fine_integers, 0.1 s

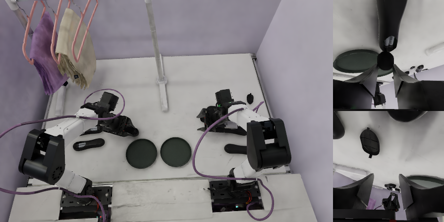R 296 -197 46, 23 29 -93, -97 3 -24, 55. L 265 130 68, 16 -27 -95, 91 -34 25, 33. Camera -166 -26 967, 50 -1 -86, -5 -100 -1
29555,-19698,4606,-19573,19493,526,5487,26496,12991,6828,23354,15835,-206,3319

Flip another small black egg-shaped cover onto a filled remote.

29425,-25227,3872,-20446,24557,-7,5566,25958,15222,6845,26631,18588,1167,2310
